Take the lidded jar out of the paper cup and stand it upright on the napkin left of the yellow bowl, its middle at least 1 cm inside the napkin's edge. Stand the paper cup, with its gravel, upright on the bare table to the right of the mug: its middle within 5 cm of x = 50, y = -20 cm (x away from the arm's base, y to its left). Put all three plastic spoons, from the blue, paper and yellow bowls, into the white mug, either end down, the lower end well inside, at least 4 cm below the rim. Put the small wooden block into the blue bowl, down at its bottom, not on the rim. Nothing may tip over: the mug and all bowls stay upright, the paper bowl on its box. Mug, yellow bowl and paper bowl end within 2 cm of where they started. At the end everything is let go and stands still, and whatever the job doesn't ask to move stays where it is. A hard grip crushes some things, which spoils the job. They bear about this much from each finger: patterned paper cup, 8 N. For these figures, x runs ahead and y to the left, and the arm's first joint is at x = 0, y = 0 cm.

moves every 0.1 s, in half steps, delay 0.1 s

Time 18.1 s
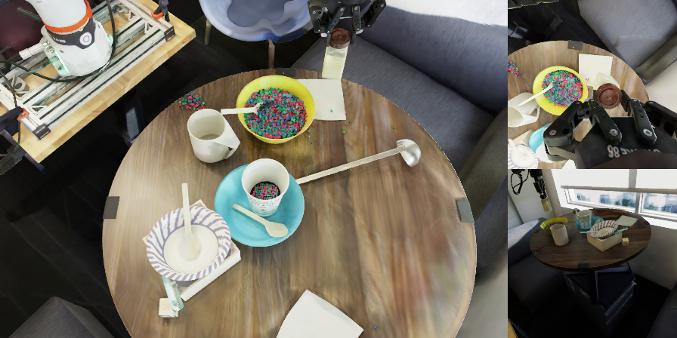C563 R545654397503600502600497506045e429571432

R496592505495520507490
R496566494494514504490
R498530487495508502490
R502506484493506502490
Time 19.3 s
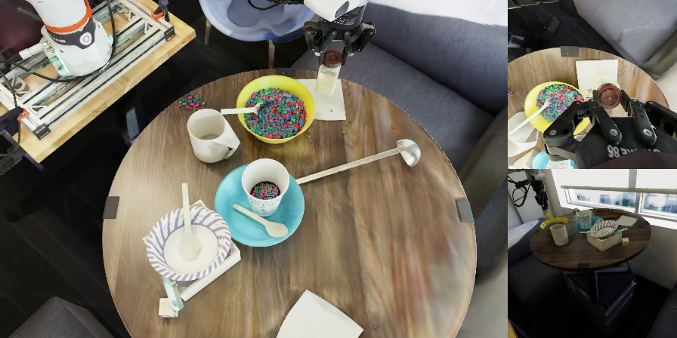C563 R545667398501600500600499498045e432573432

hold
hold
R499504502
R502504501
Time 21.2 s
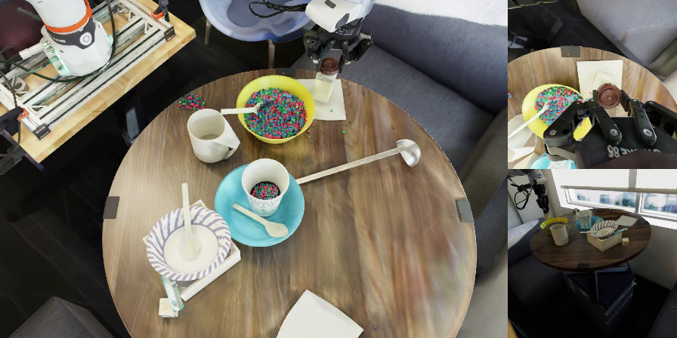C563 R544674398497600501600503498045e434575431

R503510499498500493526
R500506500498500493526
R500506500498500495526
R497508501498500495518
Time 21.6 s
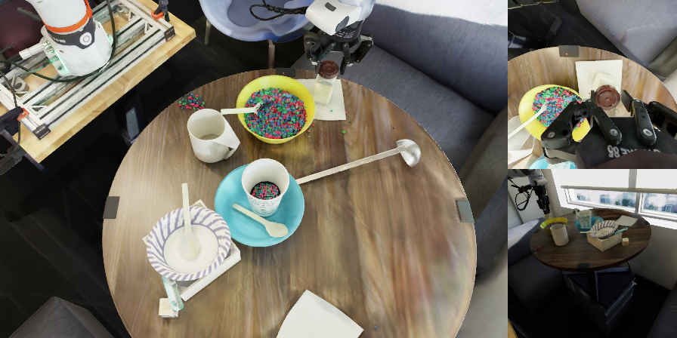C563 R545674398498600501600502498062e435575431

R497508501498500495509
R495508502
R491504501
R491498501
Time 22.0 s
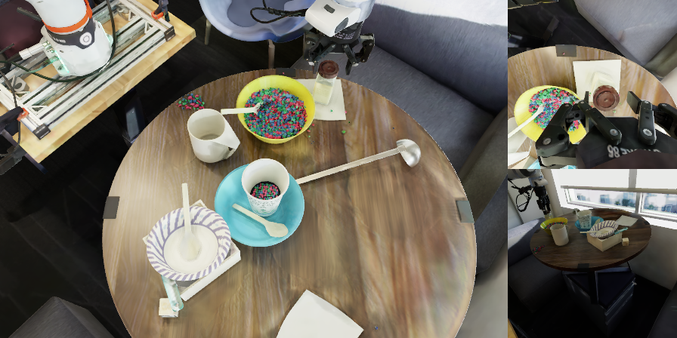C563 R545676398500600500600500498071e435575431

R493494502
R496494501
hold
hold
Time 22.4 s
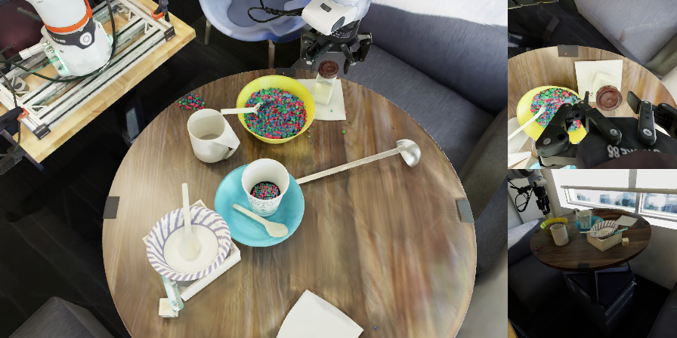C563 R544675398500600500600500498071e433574431

R503504499
R504504499
R504504499
R504502499
R504502499
R504502499
R504502499
R504490499
R503478497
R498454482503504499518
R490432469505506498518
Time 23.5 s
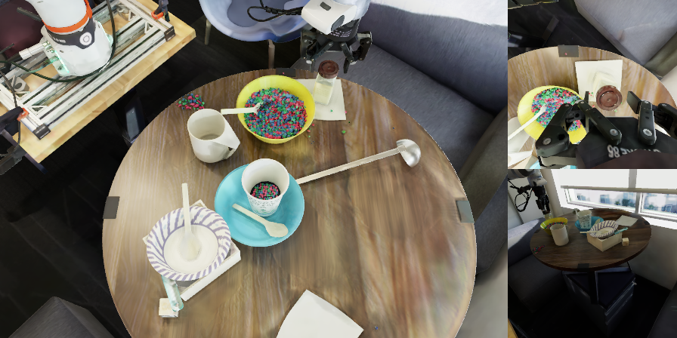C563 R545674398501600499600499497074e432573431

R472412441512512496515
R456400422517516494505
R443392400525520490500
R435388391528518489500
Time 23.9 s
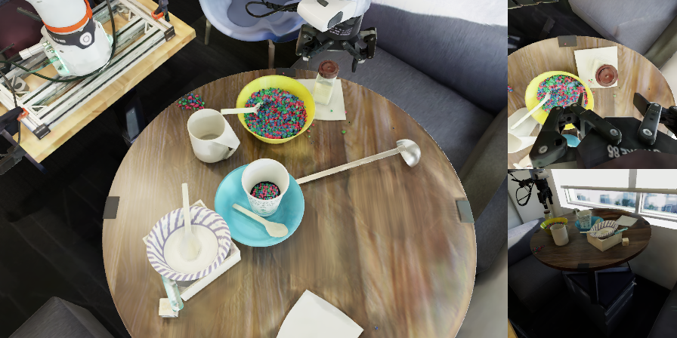C563 R543664388504600501599496490089e429572430

R431394386531520486500
R431402386532522482500
R428424382535526479500
R424440381539530476500
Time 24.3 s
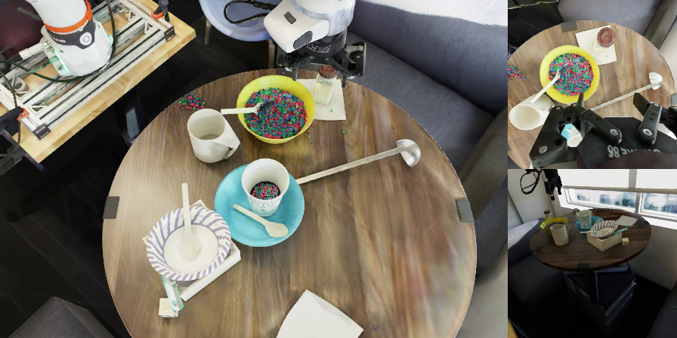C563 R531648365515598512595489472089e422569424

R420466380542534473500
R420484380545536470500
R421504384546538468500
R423522389546540466500
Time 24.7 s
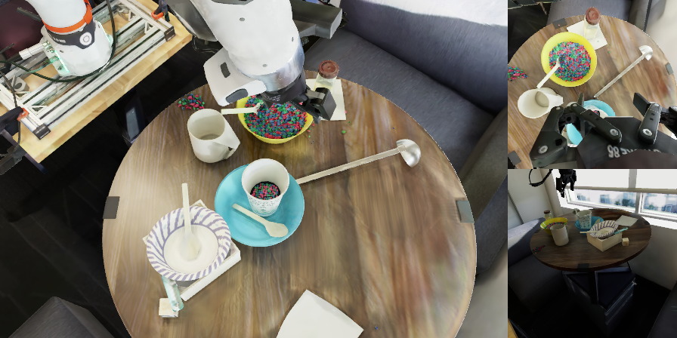C563 R518645344532592524584484448089e416569416

R430540400546540466500
R435550408545542463500
R446556425545542463500
R453558436543542463500
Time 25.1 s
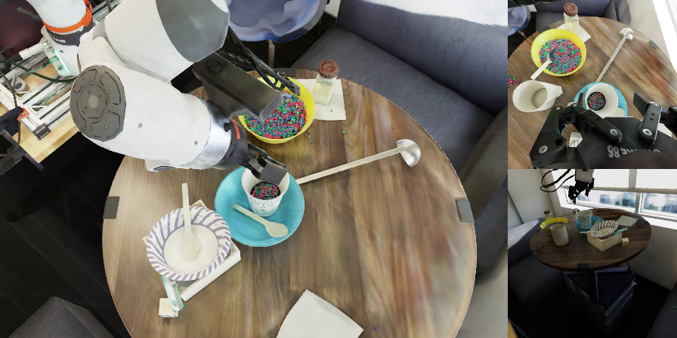C563 R506653327553579532565486426089e412572408

R468562461542542462500
R478566479540544461500
R494566504534540465500
R506566524531538469500
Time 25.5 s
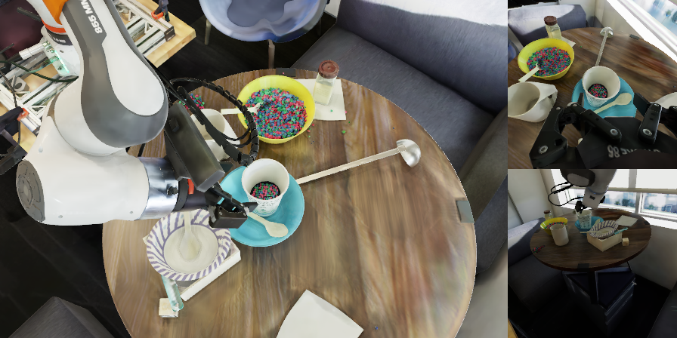C563 R499665321572562532544495410089e410575402

R514546533522528476500
R518528532514520479500
R514504520505510485500
R512488509500506487500
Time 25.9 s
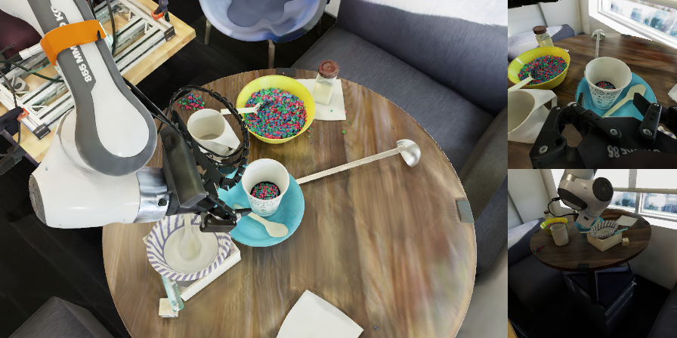C563 R500674326579554529533503406089e410575401

R508478501498504489500
R508476496497502490500
R507476498497502490500
R507476498497502490500
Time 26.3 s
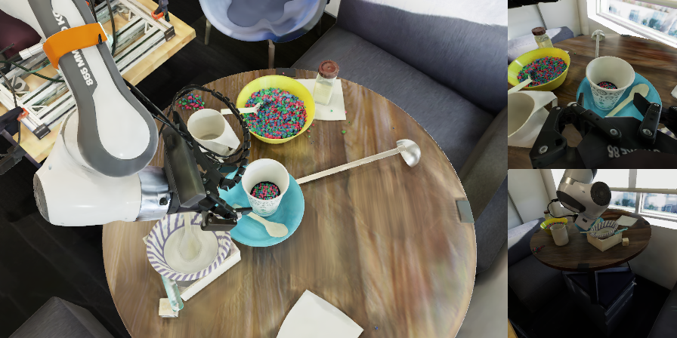C563 R501674326580553529532503405089e410575401

R504478499496502492500
R502484501498502495500
R499492502
hold
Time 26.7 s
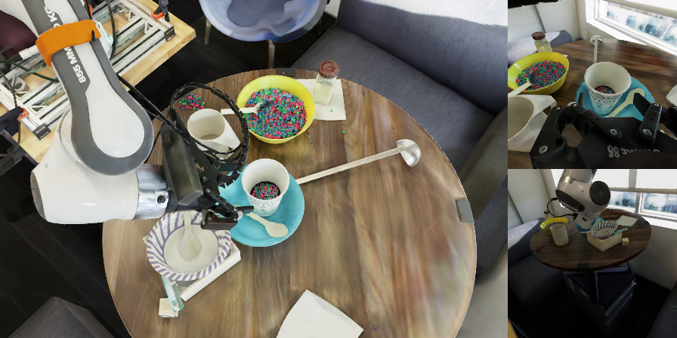C563 R501671325582550527532500405089e409574401

hold
hold
hold
hold
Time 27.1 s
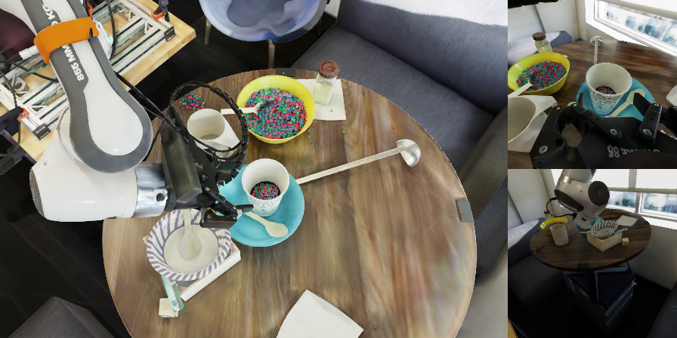C563 R501671326582550527531500405089e408574402

hold
R511506500
R518510502
R526514503
R530520505
R532524505
R530526505
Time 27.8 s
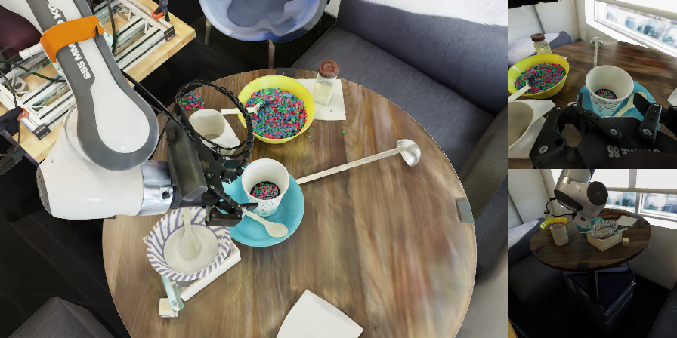C563 R504672327582550527531500405089e409574402

R531528503
R530526500
R530526500
R532524499
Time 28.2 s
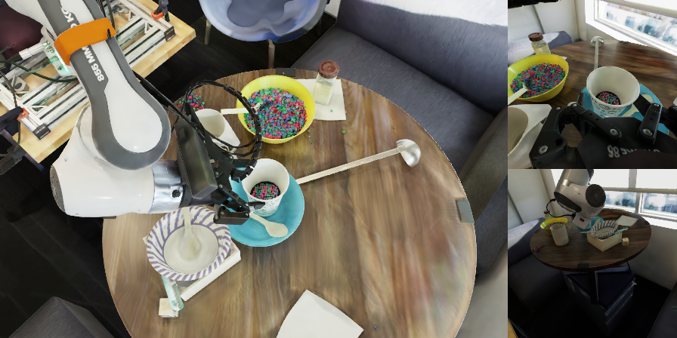C563 R507674329582550527531501405089e410575402

R530524498
R530522498
R525518494
R520516492
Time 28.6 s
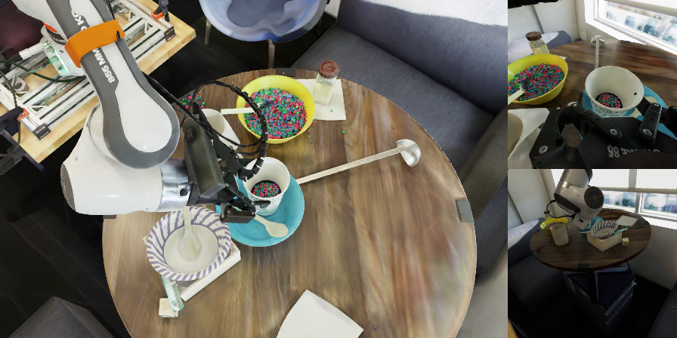C563 R510676330582550527531501405089e411576401

R517512489
R515512488
R515512488
R515510488
R512510490
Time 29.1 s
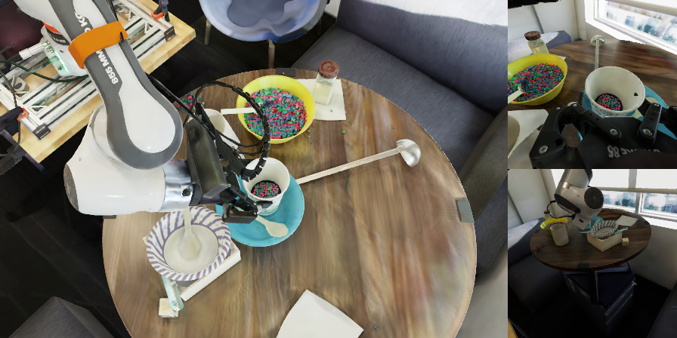C563 R511677329582550527531500405089e412576401

R509508493
R504504495
hold
R496498499
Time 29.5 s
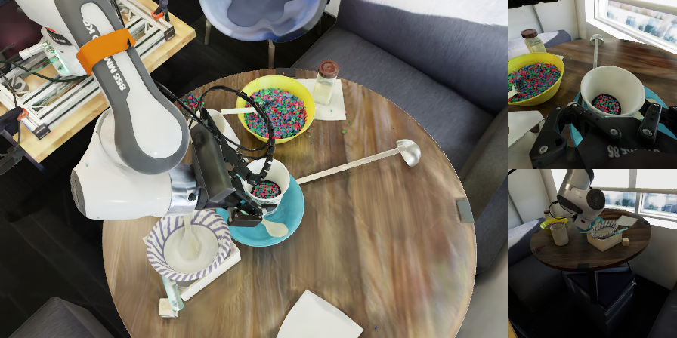C563 R512678328582550527532500405089e413578400

R496496501
R497496503
R498496506
R498496506
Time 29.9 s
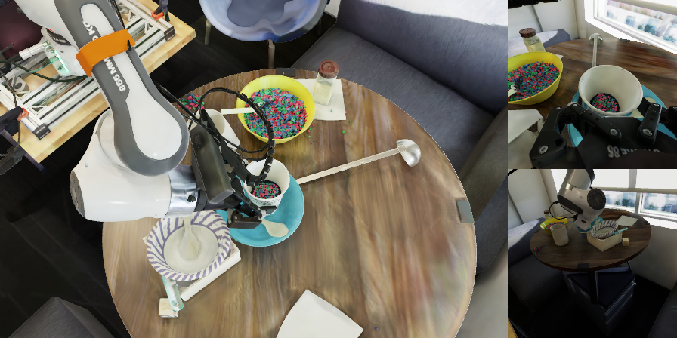C563 R512678328582551527531500405089e413578400

R498496506
R498496506
R498496506
R498494510501498498493
R499492515501498498493
R497492514501500498495
R498492512
R496484511
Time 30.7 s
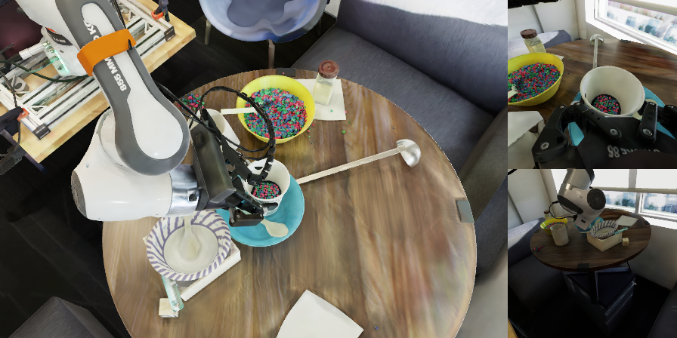C563 R513678329582550527532500405082e413578400

R494476511
R494462511
R492452510
R491424512
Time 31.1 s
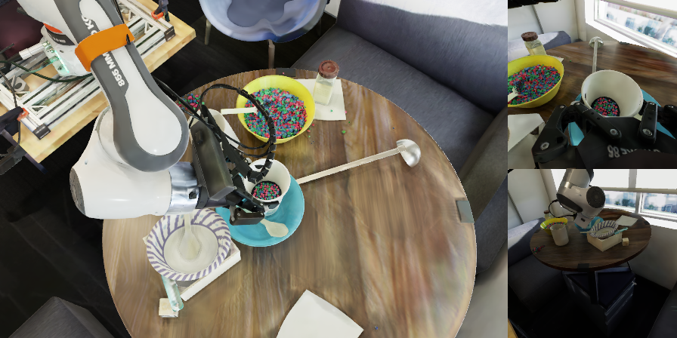C563 R513674328583549527531499405082e413576401

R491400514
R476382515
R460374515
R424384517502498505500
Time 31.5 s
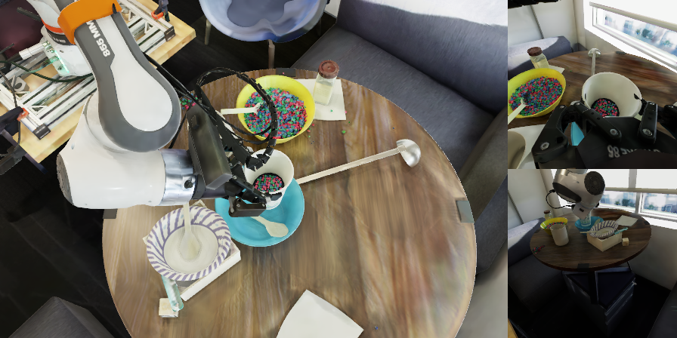C563 R513659328584548526531499405082e409572406

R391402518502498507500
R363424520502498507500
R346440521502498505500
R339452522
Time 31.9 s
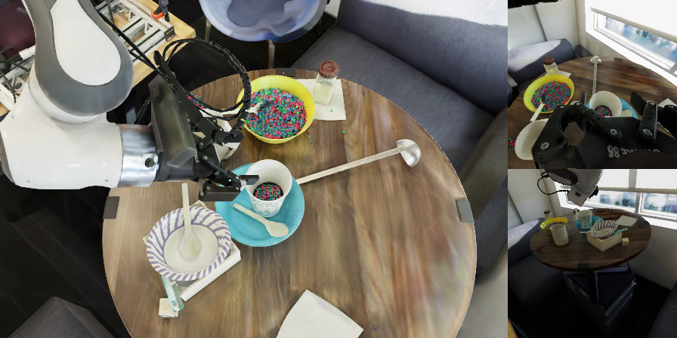C563 R498644327583549527531498405082e402565413

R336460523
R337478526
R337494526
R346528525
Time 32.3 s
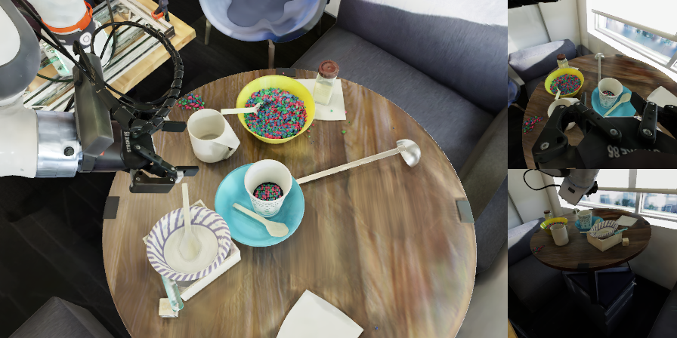C563 R474638328583549527530501405082e393561418

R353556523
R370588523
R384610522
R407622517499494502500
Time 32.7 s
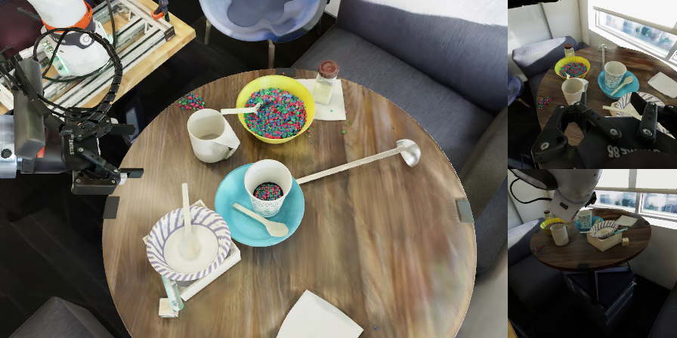C563 R456645329583549526529500404082e389560419

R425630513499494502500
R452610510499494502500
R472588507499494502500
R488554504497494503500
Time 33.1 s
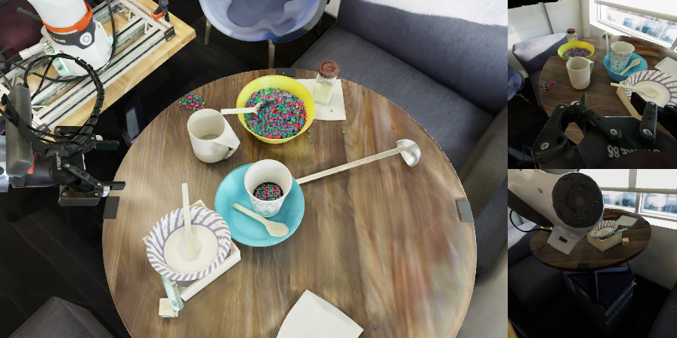C563 R445663331583549527530501405082e389563413

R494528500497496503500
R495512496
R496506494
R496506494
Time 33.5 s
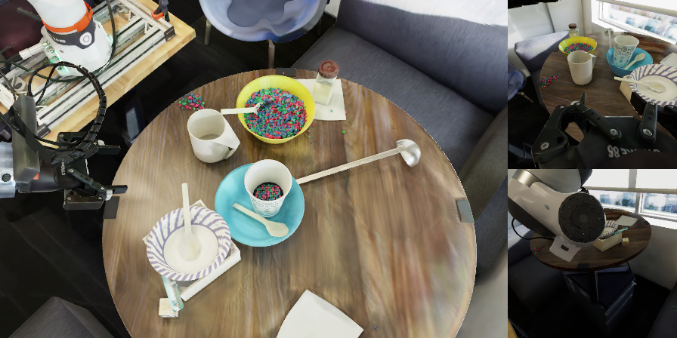C563 R445666331583549528531502405082e390564411

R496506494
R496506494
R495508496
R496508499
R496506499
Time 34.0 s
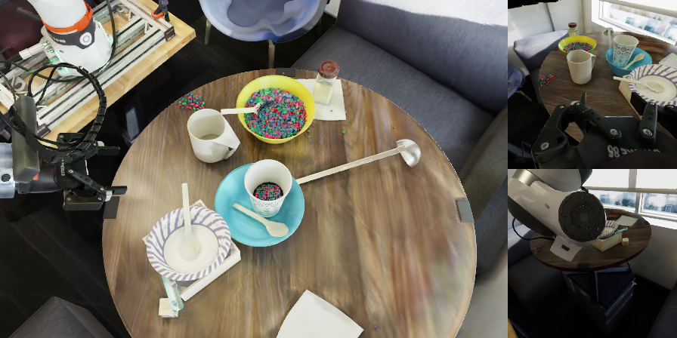C563 R444666331582550527531500405082e390564411

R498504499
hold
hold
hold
